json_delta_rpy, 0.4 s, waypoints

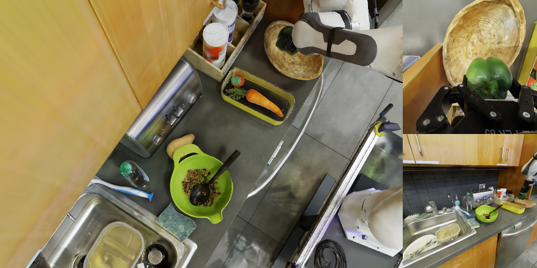R 467 -327 141, 20 0 -98, -3 100 -1, 72. Camera 407 307 1194, 13 -21 -97, -85 -53 0

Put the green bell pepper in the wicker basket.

{"arm": {"position": {"x": 6.9, "y": -14.3, "z": -32.7}, "rotation": {"roll": 0.7, "pitch": -0.6, "yaw": 0.0}, "grip": 0.36}}
